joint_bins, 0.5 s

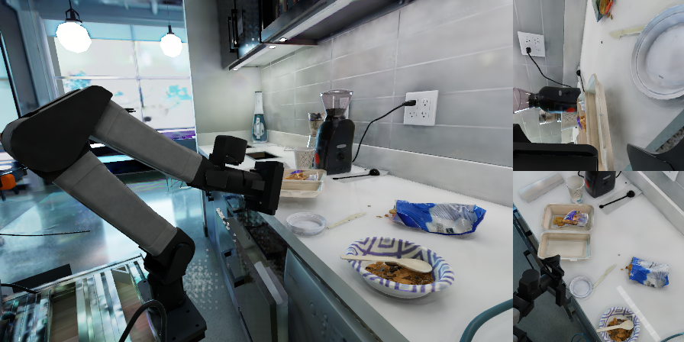R joints 12 55 19 15 13 88, 327 74 70, 94 -3 -35, -35 -11 -93, 74. Camera -103 -444 283, 58 78 -23, 80 -60 -4

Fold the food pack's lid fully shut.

128 132 130 125 129 129 255
